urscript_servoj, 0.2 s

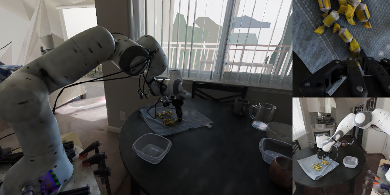R joints -6 60 19 -78 -36 141 64, 750 97 22, 15 -10 -98, 54 84 0, 15. Camera 62 -544 570, 50 77 -39, 84 -54 1
servoj([-0.1041, 1.0544, 0.3319, -1.3661, -0.6317, 2.4609, 1.1117])
rq_move(212)

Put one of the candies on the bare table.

servoj([-0.1053, 1.0541, 0.3310, -1.3657, -0.6392, 2.4677, 1.0990])
rq_move(255)
